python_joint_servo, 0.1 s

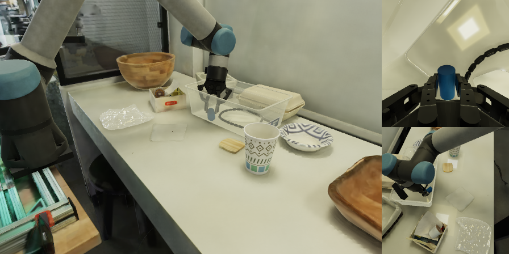R joints -196 -52 94 -116 -102 -59, 580 -81 34, -31 -12 -94, 68 -72 -13, 27. Camera -58 -685 406, 59 67 -46, 74 -67 -2
arm.servo_j([-3.422, -0.916, 1.649, -2.027, -1.776, -1.037])
arm.gripper.move(0.027)

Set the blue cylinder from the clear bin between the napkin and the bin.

arm.servo_j([-3.421, -0.927, 1.646, -2.014, -1.776, -1.035])
arm.gripper.move(0.000)
